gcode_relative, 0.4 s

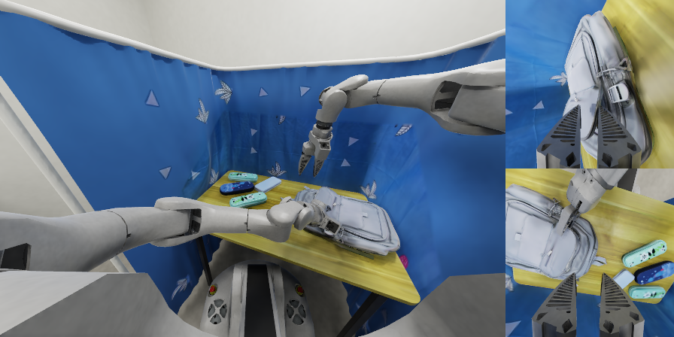R 370 -246 237, 22 1 -98, 12 99 3, 60. L 253 -321 85, 54 -65 -54, -34 42 -84, 39. Base. Camera -240 23 576, 89 0 -46, 0 -100 0

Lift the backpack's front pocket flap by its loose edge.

T2 G91 G1 X0.2 Y-0.1 Z0.3 A0.0 B0.0 C0.0 S41.3
